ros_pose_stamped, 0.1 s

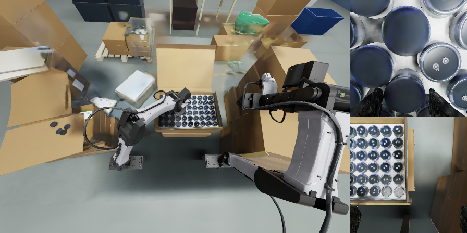R 273 -353 334, 43 3 -90, -1 -100 -4, 94. L 342 -37 68, 13 -13 -98, -71 -70 0, 45. Camera 57 -1 752, 34 -1 -94, -2 -100 1
right_pose: {position: {x: 0.2730, y: -0.3528, z: 0.3345}, orientation: {x: -0.975, y: 0.008, z: -0.222, w: 0.017}}
right_gripper: {position: 0.0940}
left_pose: {position: {x: 0.3415, y: -0.0370, z: 0.0681}, orientation: {x: 0.918, y: -0.386, z: 0.085, w: 0.034}}
left_gripper: {position: 0.0453}

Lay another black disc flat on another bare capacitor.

right_pose: {position: {x: 0.2730, y: -0.3525, z: 0.3347}, orientation: {x: -0.975, y: 0.008, z: -0.223, w: 0.017}}
left_pose: {position: {x: 0.3397, y: -0.0165, z: 0.1095}, orientation: {x: 0.921, y: -0.378, z: 0.087, w: 0.034}}
left_gripper: {position: 0.0450}
